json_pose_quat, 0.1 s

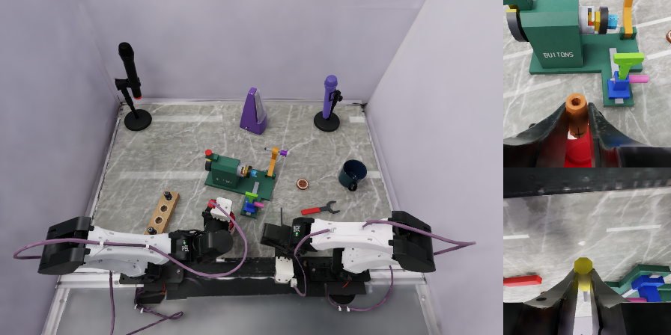R 99 -121 58, 12 5 -99, 4 100 5, 15. L 165 74 154, 94 -25 -24, -27 -96 -4, 22. Camera -165 17 978, 51 -4 -86, -2 -100 3
{"right": {"position": [0.099, -0.121, 0.058], "rotation": [0.060, 0.024, 0.998, 0.025], "gripper": 0.015}, "left": {"position": [0.165, 0.074, 0.154], "rotation": [0.067, 0.779, -0.118, 0.613], "gripper": 0.022}}

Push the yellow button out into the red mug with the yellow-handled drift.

{"right": {"position": [0.103, -0.113, 0.083], "rotation": [-0.006, 0.093, 0.993, 0.070], "gripper": 0.000}, "left": {"position": [0.165, 0.073, 0.154], "rotation": [0.068, 0.779, -0.117, 0.613], "gripper": 0.000}}
